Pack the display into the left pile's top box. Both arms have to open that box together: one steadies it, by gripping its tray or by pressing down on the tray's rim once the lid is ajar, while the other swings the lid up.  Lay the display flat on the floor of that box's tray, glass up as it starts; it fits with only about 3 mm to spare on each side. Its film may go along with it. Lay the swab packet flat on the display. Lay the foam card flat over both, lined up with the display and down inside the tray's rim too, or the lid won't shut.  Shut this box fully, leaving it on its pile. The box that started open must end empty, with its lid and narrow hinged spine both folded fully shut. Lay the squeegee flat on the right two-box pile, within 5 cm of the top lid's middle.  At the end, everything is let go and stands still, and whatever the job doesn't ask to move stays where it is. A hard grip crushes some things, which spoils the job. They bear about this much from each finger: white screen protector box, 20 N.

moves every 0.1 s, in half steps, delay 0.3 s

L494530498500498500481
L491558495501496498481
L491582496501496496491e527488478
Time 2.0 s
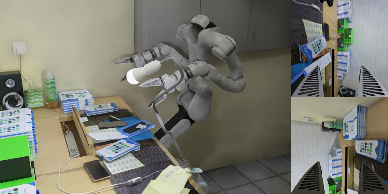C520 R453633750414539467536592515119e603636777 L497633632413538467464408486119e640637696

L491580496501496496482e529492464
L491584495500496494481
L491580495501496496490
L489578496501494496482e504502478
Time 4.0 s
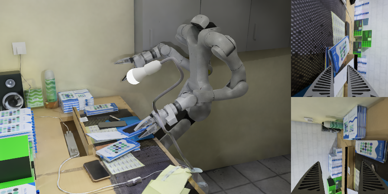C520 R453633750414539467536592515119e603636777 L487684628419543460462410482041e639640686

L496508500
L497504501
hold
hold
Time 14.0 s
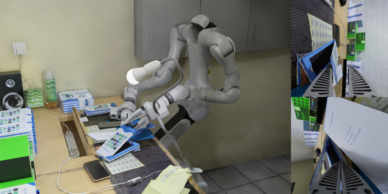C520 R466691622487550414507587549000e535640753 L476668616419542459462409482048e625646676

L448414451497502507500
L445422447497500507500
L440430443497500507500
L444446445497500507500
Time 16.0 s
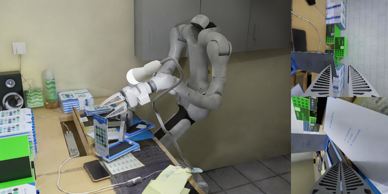C520 R466692622487550414507587549000e535640753 L450634588415532457471405486048e594646650

L501508503
L501506503
L501506503
L499504502
L499504502
hold
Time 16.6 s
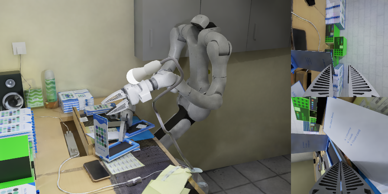C520 R466692622487550414507587549000e535640753 L451632589415532458471405486048e595646650

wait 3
R502492501
R502482501
R503484499
R503488497
R504492495
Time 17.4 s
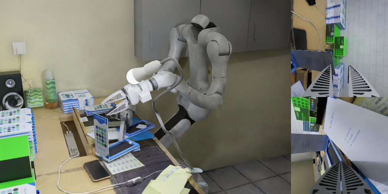C520 R466691623487551415507586550000e535640753 L451632589415532458471405486048e595646651

R504492495
R503492497
R503492497
R501494496
hold
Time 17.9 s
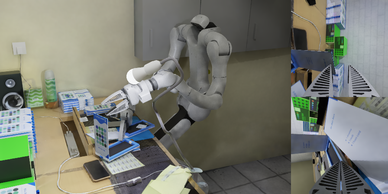C520 R466691623487551415507586551000e536640753 L451633589415532458471405486048e595646651

hold
R500496500e504502501
R497488503497502501500e509504504
R493476508494508500500e521510506
R490468515492512499500e534514511
R482460525492516499500e542516514
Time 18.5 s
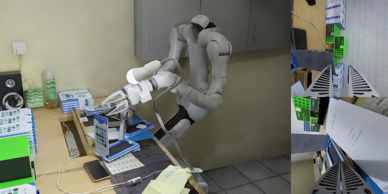C520 R466689623487550414507587550000e536641753 L451632589415532458471405486048e595646651

R475452538490520498500e550518514
R469448555489524496500e559518518
R464446574489528496500e567518521
R459444593489532496500e574516524
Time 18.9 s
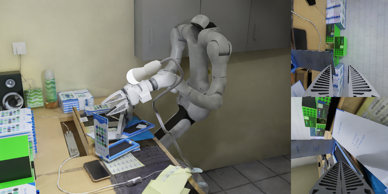C520 R463681626480545413511589543000e542643755 L451632589415532458471405486048e595646651

R455446615489534496500e580512526
R455450637491536496500e584508527
R461452656493538495500e587504530
R465456673495540496500e589500531
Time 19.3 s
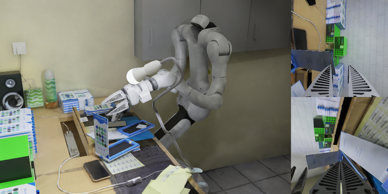C520 R454669642463538415520592533000e555646759 L451632589415532458471405486048e595646651

R474456684497540497500e589494531
R485458693501540498500e589488531
R498456694503538499500e587484530
R508456691505536498500e583480529
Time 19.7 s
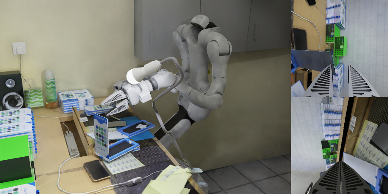C520 R445658674442535426528593522000e571647765 L451632589415532458471405486048e595646651

R518454680505534498500e578476527
R526450665506532500500e574474525
R530452648508528501500e568472523
R533454630508524501500e557474519
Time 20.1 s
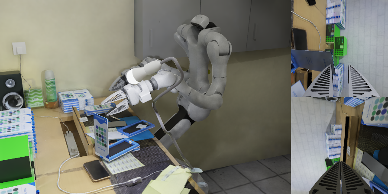C520 R444648712426537444533593516000e586644771 L451633589415532458471405486048e595646651

R532458608508520501500e549476516
R528466585506516500500e537480514
R522474562504512500500e526484510
R515486535503508499500e515490506
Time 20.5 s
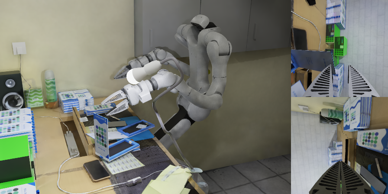C520 R449637739416538460535593515000e598639775 L451633589415532458471405486048e595646651

R507494515e507496503
R502500507
hold
hold
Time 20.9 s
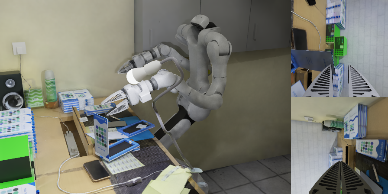C520 R453633749414538467535592515000e603637777 L451633589415532458471405486048e595646651

hold
hold
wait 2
L511502521490512498500
L521506542480524497500
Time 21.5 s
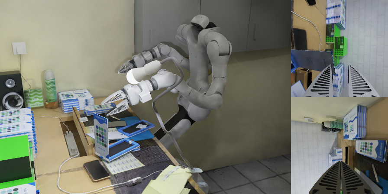C520 R453633750414539467536592515000e603636777 L451633589415532458471405486048e596646650

L530510552474530495500
L529514554475532493500
L524516556473532492500e575468460
L519518558473532492500e565464458
L511524562473530492500
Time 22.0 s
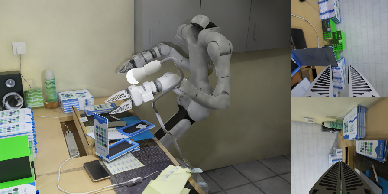C520 R453633750414539467536592515000e603636777 L455633597410529468469405502048e607644647

L506528564475530493500
L500534564476532491505
L496536563476532491505
L493532564475530493500
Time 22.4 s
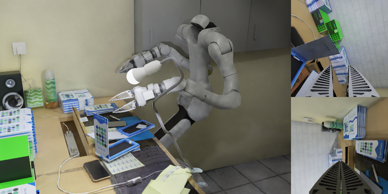C520 R453633750414539467536592515000e603636777 L457637609406528482468409526048e618638640

L494536568475530493500
L494534566475532493500
L495534564475532493500
L491530563474532495505
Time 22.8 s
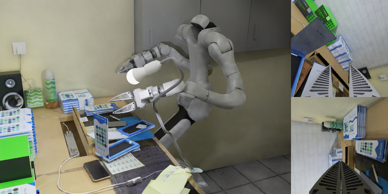C520 R453633750414539467536592515000e603636777 L456643622405531497472416547052e620633634

L491528565474532495505
L490526562475530493505
L490524560474530495500
L491522559474530495500
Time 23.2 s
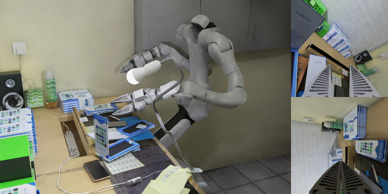C520 R453633750414539467536592515000e603636777 L455650636408536513481427566054e618627627

L491524559474530495500
L489522558474530495505
L487522557474532495505
L487518557474532497505
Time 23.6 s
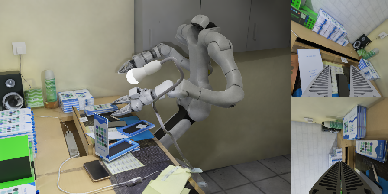C520 R453633750414539467536592515000e603636777 L453657649414544525493440580057e611622621

L486516555474530497500
L486516555474530497500
L484516554475530497500
L484514554475530497500
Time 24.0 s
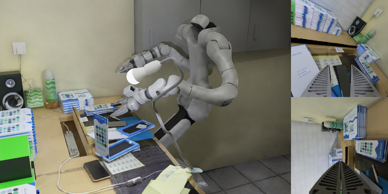C520 R453633750414539467536592515000e603636777 L452665663423553535509454589062e600618616

L483514556475530497500
L481512557475530497505
L481512557475528497505
L481512557475528497505
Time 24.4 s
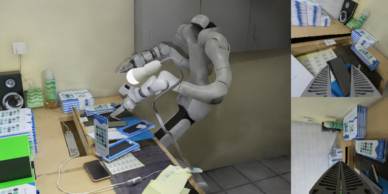C520 R453633750414539467536592515000e603636777 L451672676433562541528469591062e586615615

L480512559475530497500e405456509
L478510558475530497500e403448513
L473504550475530499500
L477504551477528498505
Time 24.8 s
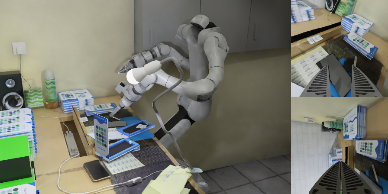C520 R453633750414539467536592515000e603636777 L450679689445572543546483587067e569611617

L480504548482524497505
L482502538485518499500
L485506524489512500500e455460517
L490510515494508500500e469464510
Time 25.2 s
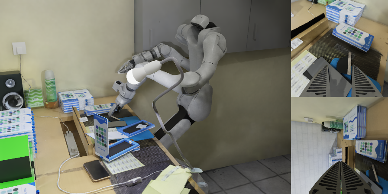C520 R453633750414539467536592515000e603636777 L448684700457581541562494578070e552603621

L483502506495504502500
L487502506497504503500
L493506508497504501500
L494506504497504501500
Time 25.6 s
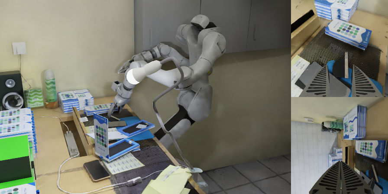C520 R453633750414539467536592515000e603636777 L447688705462584539569498573071e544597625

L494504504e485480505
L494502504498502499500e485478505
L486496497
L490500503497502501500
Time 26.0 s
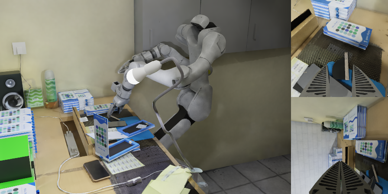C520 R453633750414539467536592515000e603636777 L447690707463584538571499571071e541596627

L497502503
L495496502
L496496499
L496496499
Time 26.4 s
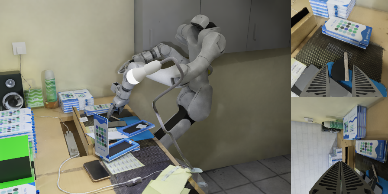C520 R453633750414539467536592515000e603636777 L447691708463585538571500570071e540594628

L496496499
L496496499
hold
hold
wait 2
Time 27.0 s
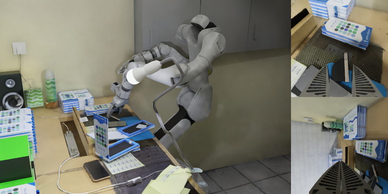C520 R453633750414539467536592515000e603636777 L446691708463585538572500570071e539594628

L500510500
L500518500
L502518501
L505518504
L505516504
L505516504
